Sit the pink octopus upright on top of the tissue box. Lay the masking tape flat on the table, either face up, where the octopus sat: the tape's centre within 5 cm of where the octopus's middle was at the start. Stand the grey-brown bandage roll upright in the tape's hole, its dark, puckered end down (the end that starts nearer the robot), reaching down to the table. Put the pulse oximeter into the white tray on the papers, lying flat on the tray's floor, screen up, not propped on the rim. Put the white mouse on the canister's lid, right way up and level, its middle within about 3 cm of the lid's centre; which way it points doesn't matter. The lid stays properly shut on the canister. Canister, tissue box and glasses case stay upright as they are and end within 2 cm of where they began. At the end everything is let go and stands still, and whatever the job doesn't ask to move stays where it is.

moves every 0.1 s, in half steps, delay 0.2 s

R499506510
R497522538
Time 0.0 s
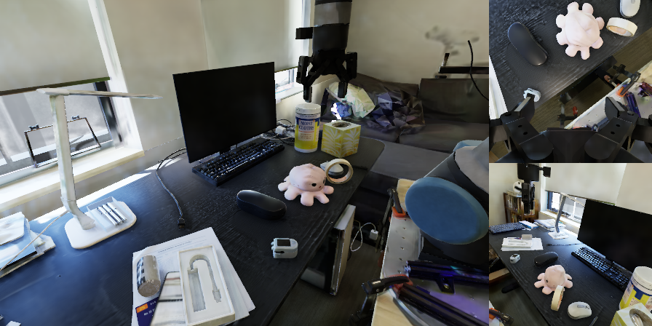C526 R547537408500600500596500528085

R495548578500496500500
R498576615
R508602643498492500500
R526624659498492500500
R548644666498490500500
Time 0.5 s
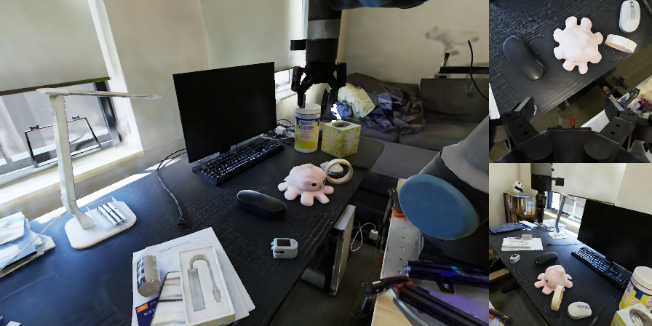C526 R546548427500600501595500531085

R566656661498492500500
R585664647498492500500
R598664625498492500500
R603656599498492500500
R601642575498492500500
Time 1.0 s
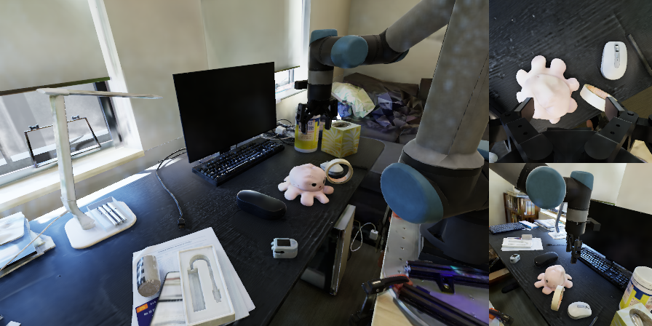C526 R564586465500600501593500538085

R590620553498494500500
R570592532
R544558514498496500500
R518528501
R505512495
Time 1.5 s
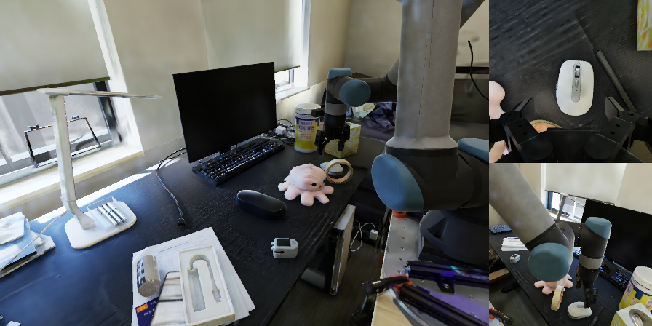C526 R580607476500600501591500542085

R501506494
R501506494
R501506494
R501506494
R501504496
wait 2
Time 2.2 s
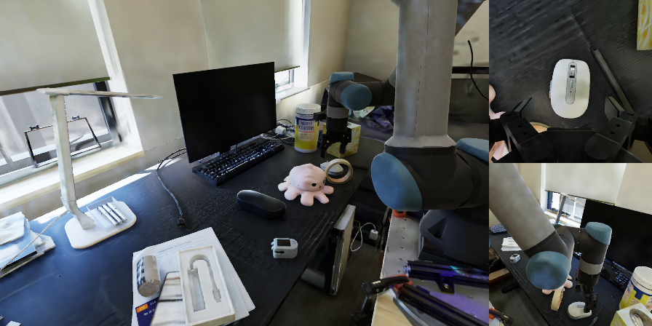C526 R581608476500600500591500542085

hold
R500526500500502500500
R502570500500504500500
R500588498
R500558498
R500518498
hold
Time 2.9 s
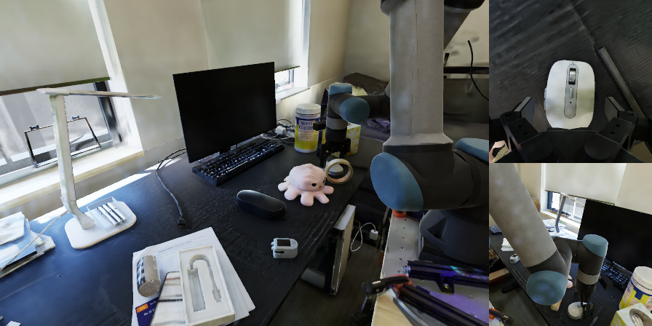C526 R581620475500600500591500541085

hold
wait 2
R500498502500502500460
R500498502500502500460
R500498502500500500460
R500498500500500500460
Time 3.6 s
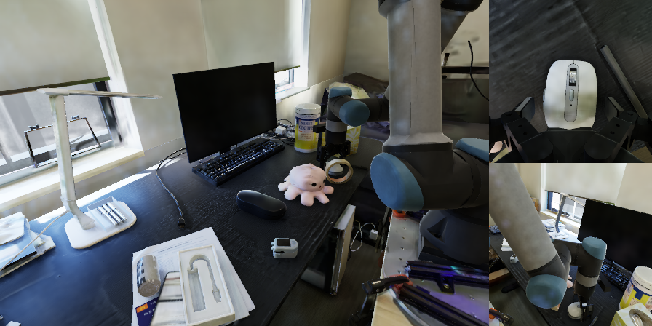C526 R581620475500600500592500540063

R500498500500500500460
R500498500500500500460
R500470502500500500460
R499442504
R496404518500498500490
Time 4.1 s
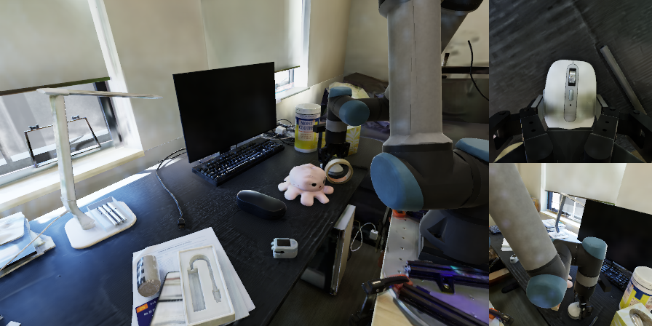C526 R581619475500600499592500540058

R494388529
R491374537502494500490
R493374537
R491374537502494500490
R491374537
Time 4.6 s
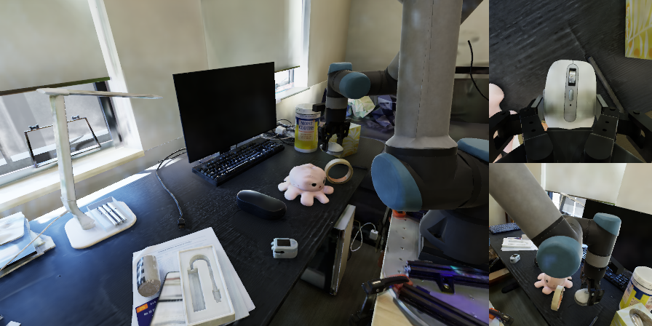C526 R580592482500600499590500543058

R489378535500494500490
R491382533
R492406527500494500490
R495428522
R497464510
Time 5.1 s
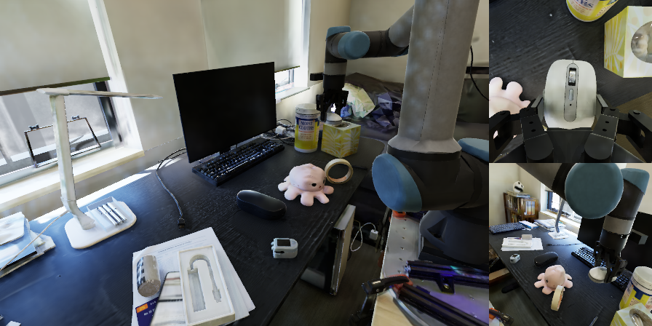C526 R578569489500600499589500545058

R497482504
R498496500
R498496500
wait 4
R498496514
R491492547
R483488591
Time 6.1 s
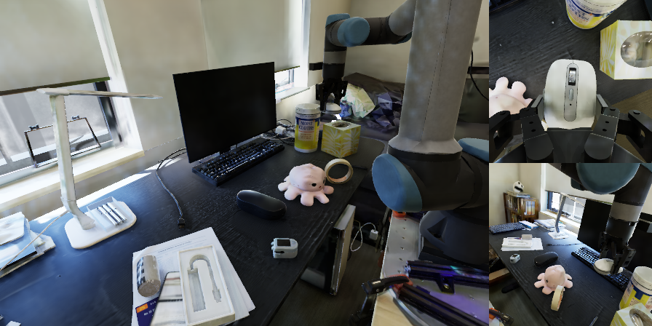C526 R578564490500600499589500546058

R476488628
R471494647
R469504649
R469514633
R473518605
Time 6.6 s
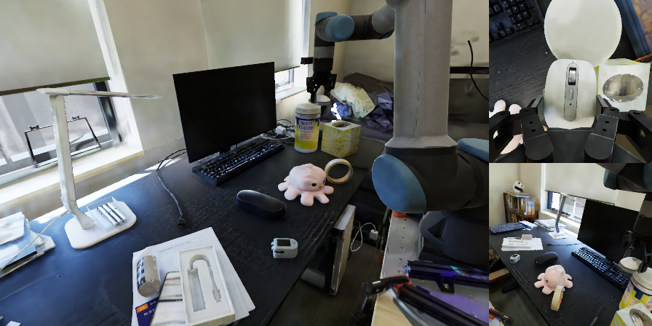C526 R572560518500600500589500546058

R482518568
R492514529
R497510508
R500508500
R500508500
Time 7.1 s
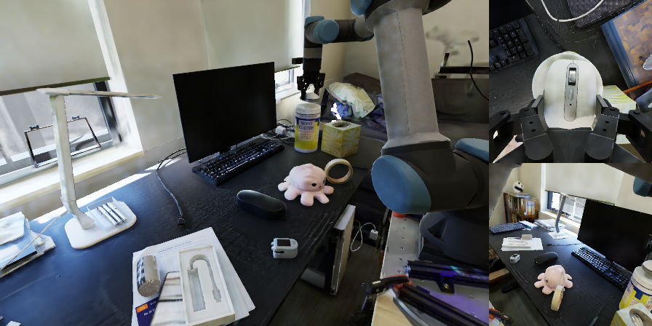C526 R569562533500600500589500546058

R500508500
R500508500
R500506500
R500504500
hold
hold
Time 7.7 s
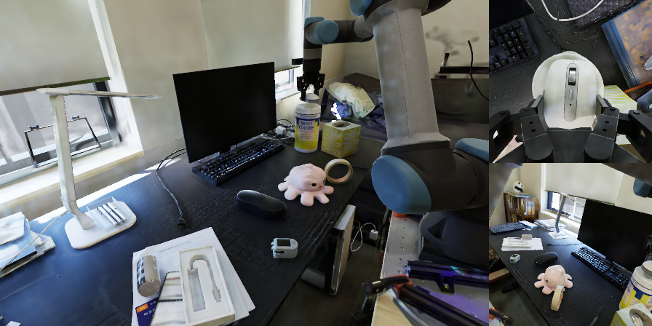C526 R569563533500600499589500546058

hold
hold
R500510500
R500530500
R500536500
R500524500
R500506500
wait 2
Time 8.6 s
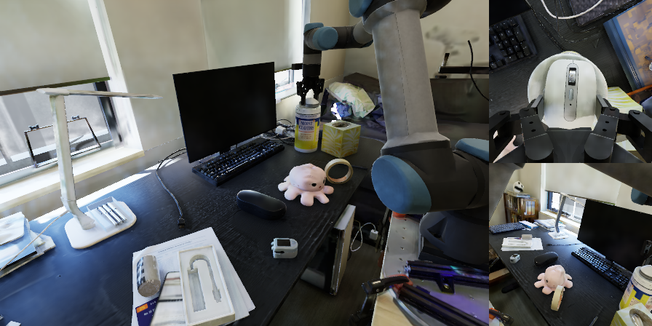C526 R569568533500600499589500546058

hold
R500500500500500500518
R500500500500500500518
R500500500500500500518
R500500500500500500513
R500476500
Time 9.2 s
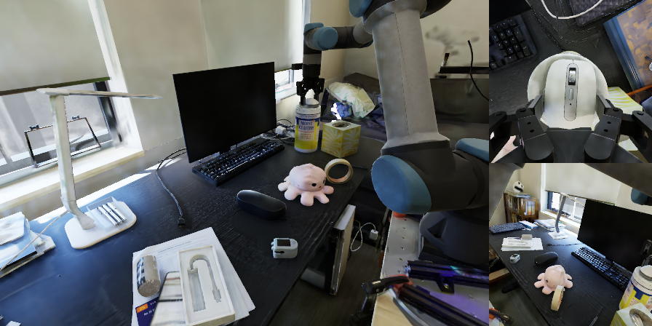C526 R569568533500600499589500546076

R500452500
R498426484500496500485
R498414469502494500485
R498428459502492500471
R497448461502492500485
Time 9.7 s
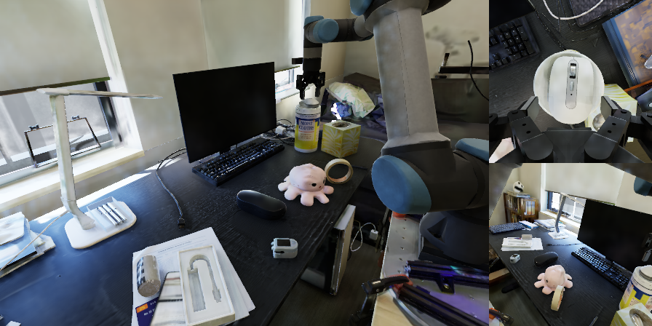C526 R568558530500600499588500548062

R496476473500494500486
R498484488
R498492498
R500492498
R500492498
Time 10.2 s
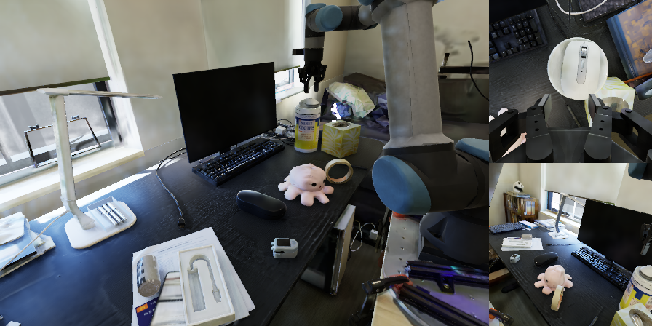C526 R568552525500600499586500551046

R500492498
R500494500
R500496500
hold
hold
hold
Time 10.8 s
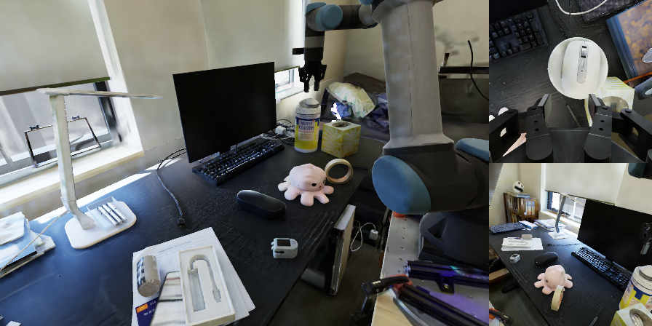C526 R568552525500600499586500551046

hold
R497502494
R491508479
R482518455
R473528432
R467538406
R464546384
R462556364
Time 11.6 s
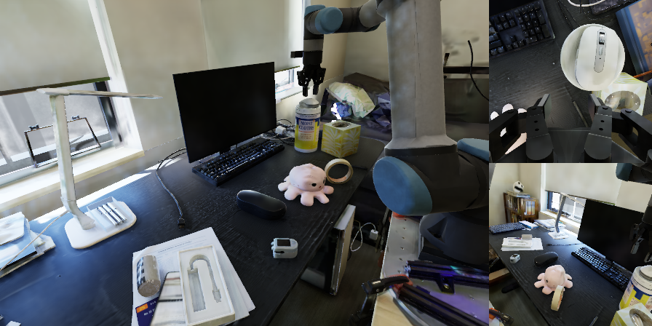C526 R564556514500600499586500551046

R465564348
R471574332
R478578321
R486580314
R492582313
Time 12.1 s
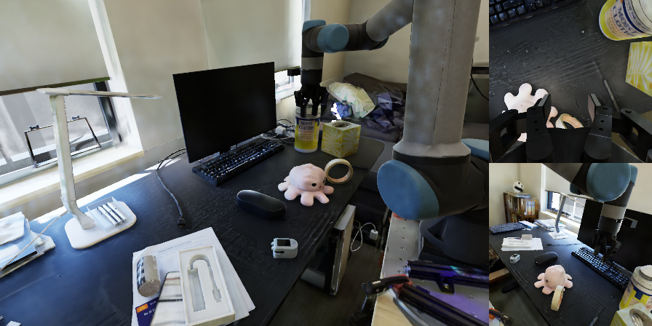C526 R557571478500600499586500551046

R501582316
R508580325
R514574340
R516566359
R516556383
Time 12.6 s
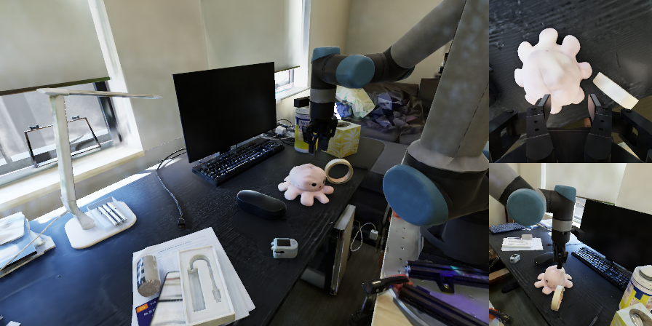C526 R557590437500600499586500551046

R514544411
R509528447
R505512477
R501504494
hold
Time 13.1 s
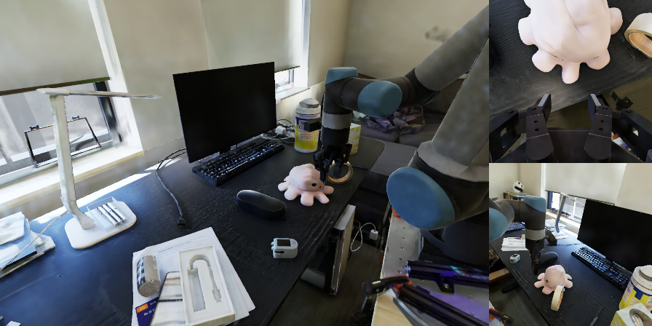C526 R560598419500600499586500551046

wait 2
R500512502
R497536510
R494566517
R494590517
R494596511
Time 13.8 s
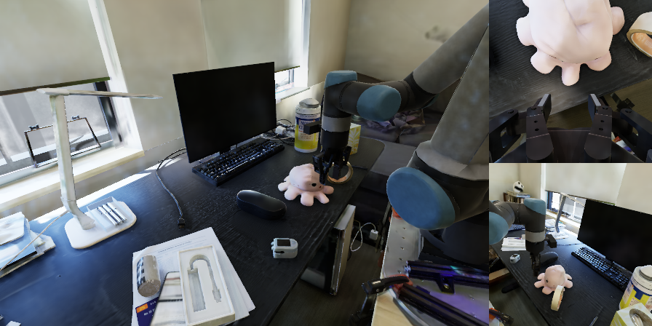C526 R559606421500600500586500551046

R497586504
R500558498
R503528496
R500508498
hold
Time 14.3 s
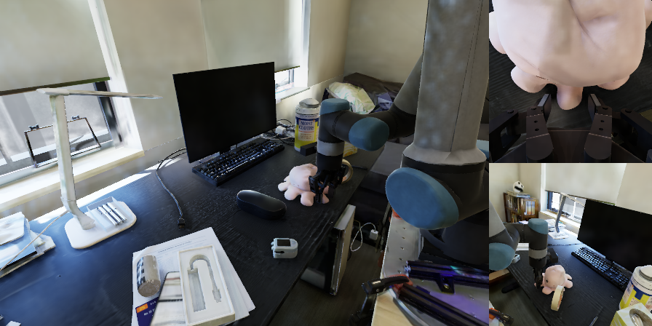C526 R559619422500600500586500551046

hold
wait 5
R500500500500500500460
R500500500500500500460
R500500500500500500460
R500500500500500500469
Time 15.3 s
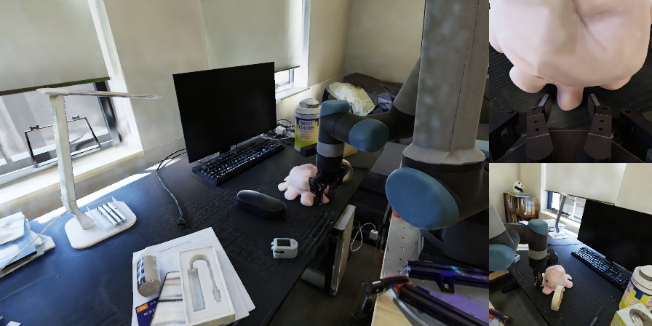C526 R559620422500600499586500551031

R500498500500500500470
R500498500500500500470
R502468500
R502440502
R507402511
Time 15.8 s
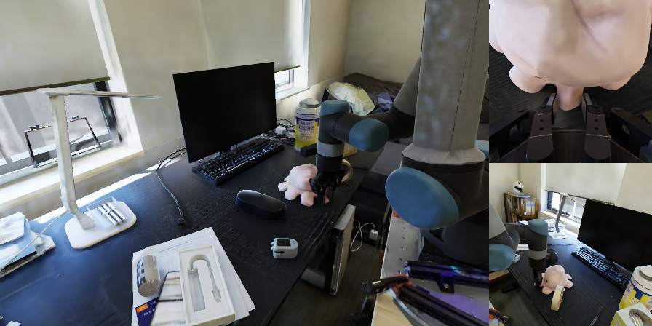C526 R559619421501600499586500551030

R513390520
R515400522
R514424518
R507462509
R503482506
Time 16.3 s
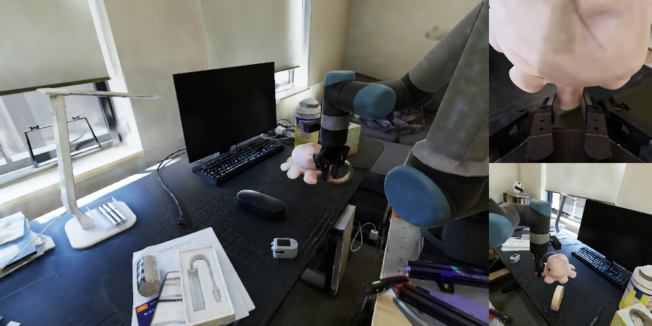C526 R561598424501600499586500551030

hold
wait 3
R507492521502504500490
R526476576502514500490
R562454648500528500490
R609436705498540500490
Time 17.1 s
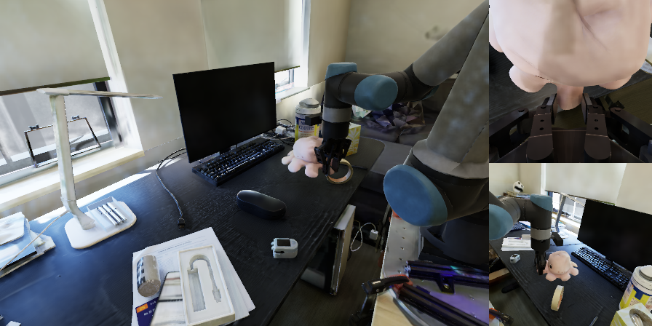C526 R565593433500600500589500546030

R656428726498546500490
R694428719498548500490
R710438685498546500490
R693452636498538500490
R634470581498526500490
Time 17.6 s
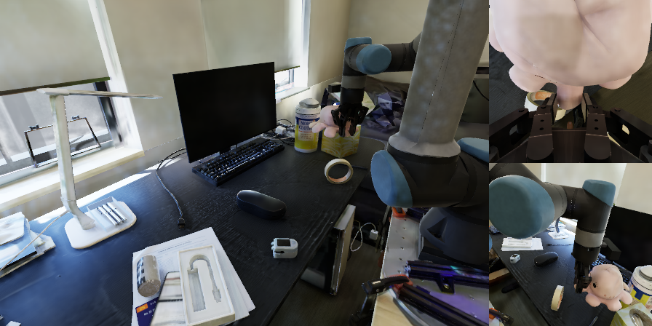C526 R603578480500600499599500512030

R562488533498510500490
R515500506
hold
hold
hold
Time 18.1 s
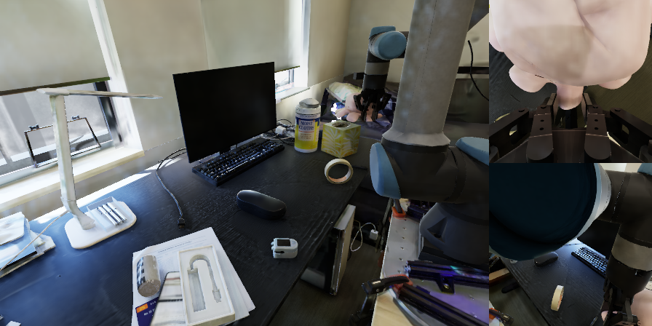C526 R615575487500600498600500505030

R481524522
R439566562
R419586576
R445558549
R482518516
hold
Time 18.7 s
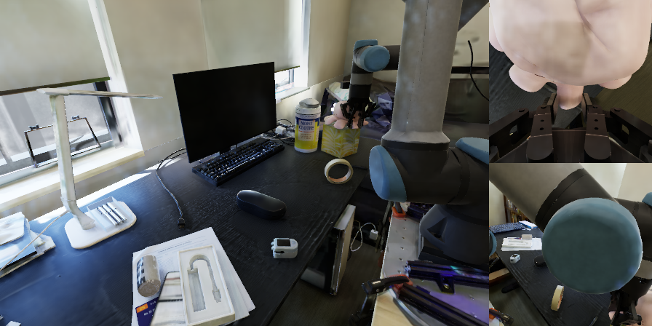C526 R605587497500600498600500505030

hold
hold
R500498500502500498515
R500498500502500498515
R500498500500500500515
R500498500500500500509
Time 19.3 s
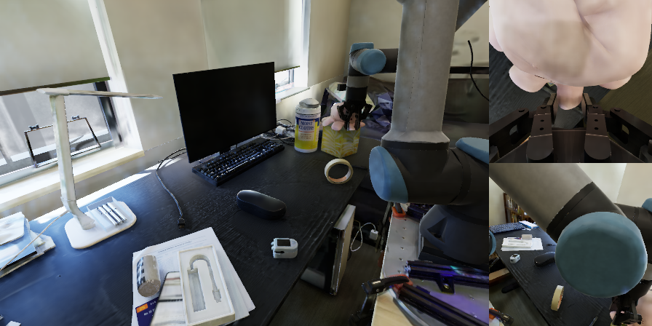C526 R605586498501600499600499505040

R500474500
R500448500
R495426489509500493500
R491424479518498486500
R487438466527496478500
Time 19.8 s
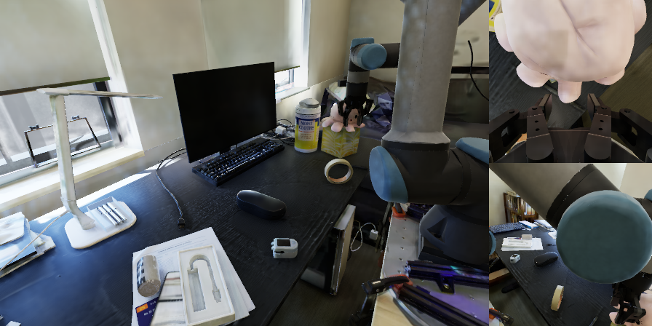C526 R604579497501600499600499505045

R487454462530494476500
R486466458530496474500
R488466458532496474500
R485464460532496474500
R486464458532494474500
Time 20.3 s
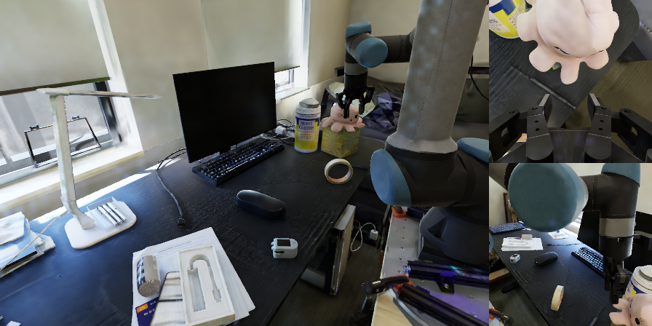C526 R601568488521594525597477505045

R485464460530494474494
R488466458532496474494
R486466458532496474493
R486466456532496474500
R485466460530496474500
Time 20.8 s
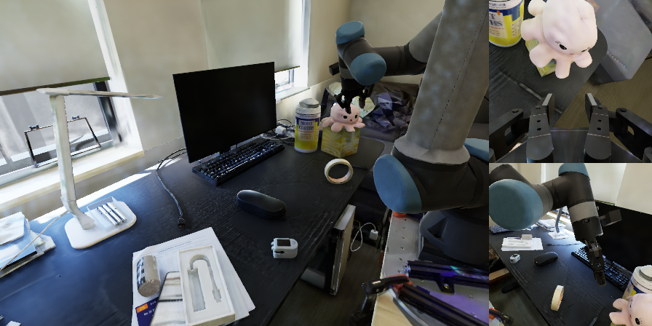C526 R598561480536581546591458501039

R487468460530496476500
R490474468523496481500
R493482475516496486500
R498490488507498491500
R499498494
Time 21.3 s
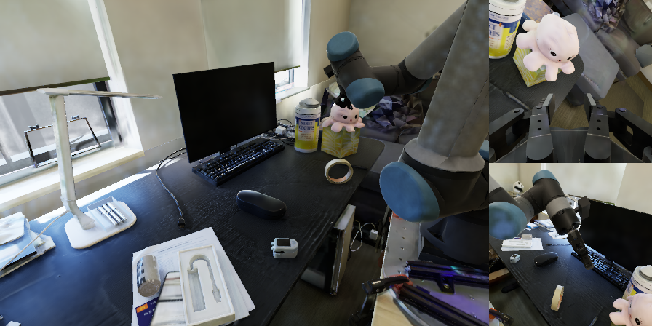C526 R595554472547563562583444494037

hold
hold
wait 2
R489526490
R463586463498502502500
R435654416
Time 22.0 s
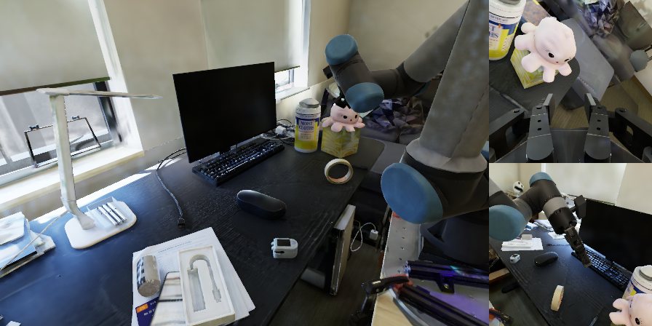C526 R594557470548561563582442494037

R427690371
R445678345
R472638353
R492582396502498498500
R499534451
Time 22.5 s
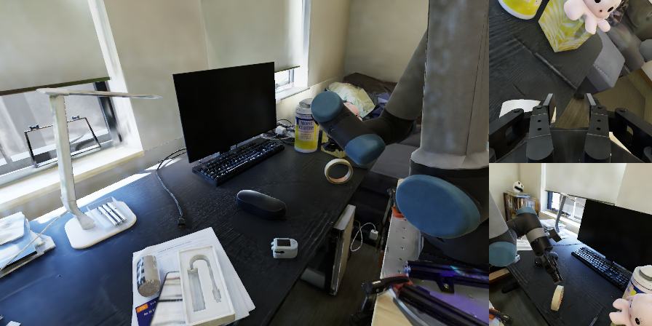C526 R582591444548562562582443494037

R500508488
hold
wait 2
R501504506
R507516523
R514532542
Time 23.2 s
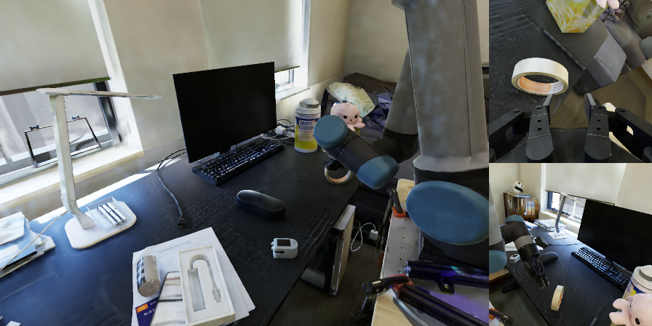C526 R582595438548561563582442494037

R523544554
R527550554
R526546546
R518534531
R508516515
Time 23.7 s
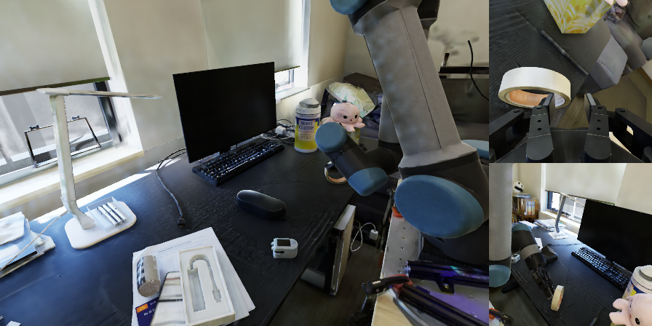C526 R587604449548560563581442493037

R501506504
hold
hold
R498502502
hold
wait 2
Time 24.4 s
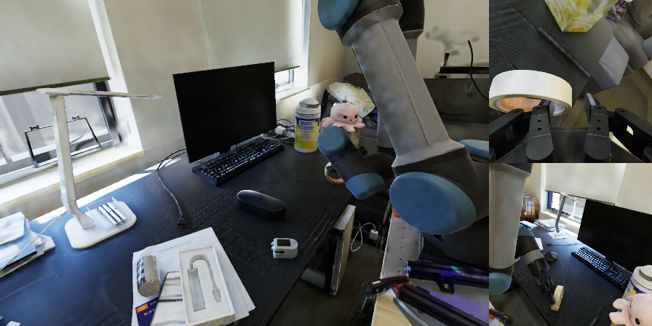C526 R588606450548561563581442494037

hold
R498500500500500500463
R500500500500500500463
R500498500500500500464
R500498500500500500479
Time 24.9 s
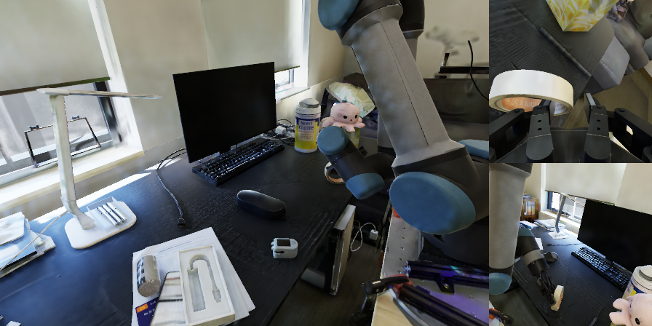C526 R588606450548561563582442494017

R498498500500500500487
R500500500500500500487
R500474500498500500487
R500450500494498497490
R496454499483490494490
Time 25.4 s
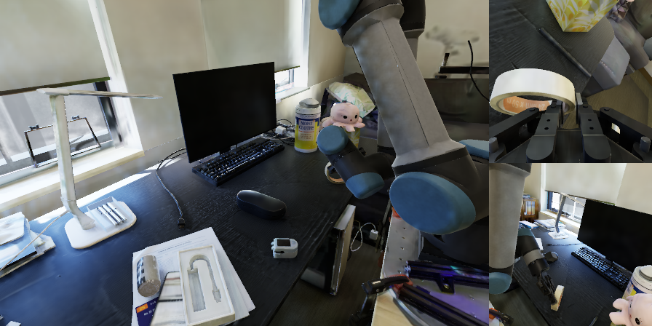C526 R588605450548561563581442494013

R492478499471484488490
R490496499464482485490
R490494501464482483490
R492494501464482485490
R492494499464480485490
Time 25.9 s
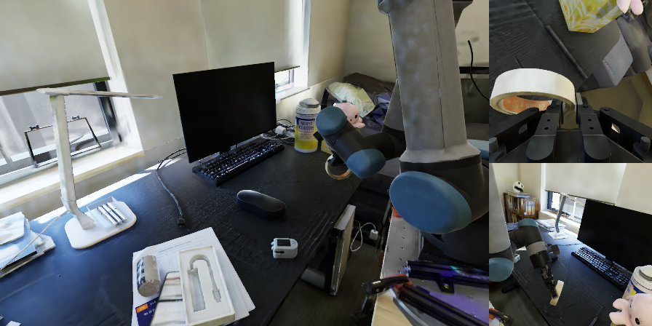C526 R586599450548570553574435519013

R492494499464480485490
R492494499464480483490
R492494501464482485490
R492494501464482485490
R490494501466482485490
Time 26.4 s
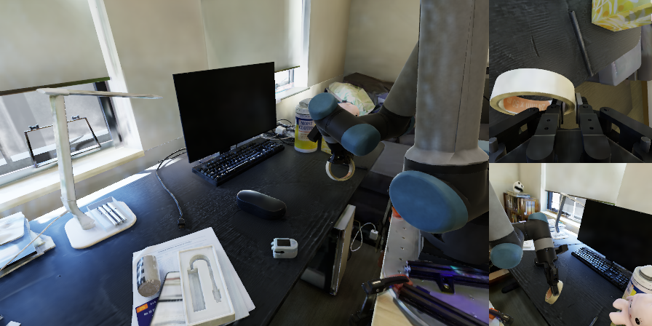C526 R585598450550577538560437548013

R490494499466480485490
R490492499464480485490
R492492499464480485490
R490492501464482483490
R490494501464482485490
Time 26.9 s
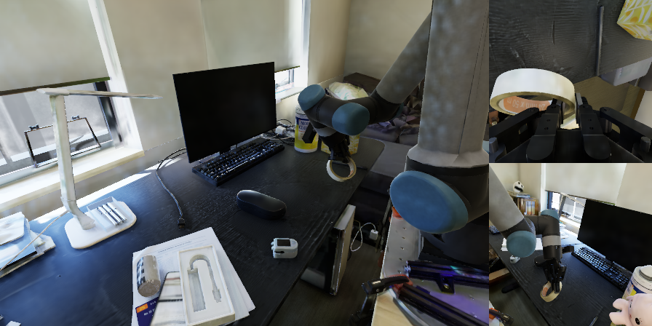C526 R583597450555580525545446571013

R490494501464482485490
R494494499466482485490
R494496499474484486490
R496498499479488489490
R498500500489494494490
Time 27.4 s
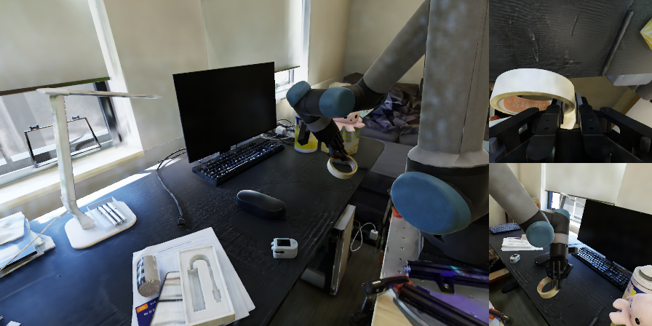C526 R581595449562578512529464588013

hold
hold
hold
R485508504496496497490
R450524513485490494490
R401548518469482490490
